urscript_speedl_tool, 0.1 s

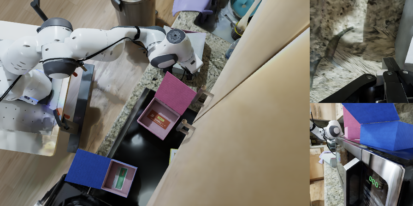R 189 1429 381, 32 93 -19, 13 15 98, 0. Camera 1517, 0 99 17, 100 0 0

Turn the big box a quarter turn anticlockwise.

speedl(in_tool([-0.071, 0.144, 0.001, -0.22, -0.13, -0.56]), a=5)
rq_move(254)
